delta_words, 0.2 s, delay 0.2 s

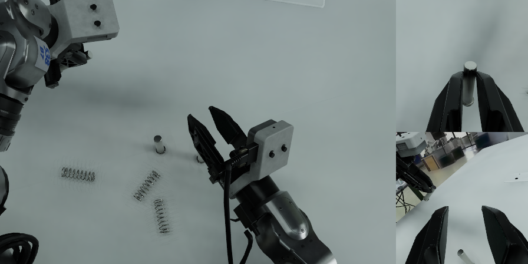R 8 542 201, -54 2 84, 76 44 48, 32. L -162 555 298, 20 95 22, 25 17 -95, 12. Camera 705, 0 95 32, 100 0 0

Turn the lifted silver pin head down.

R right 0 tipnear 1 tipleft 1 close 2 L right 65 up 31 near 13 tipnear 2 ccw 2 tipright 13 close 12
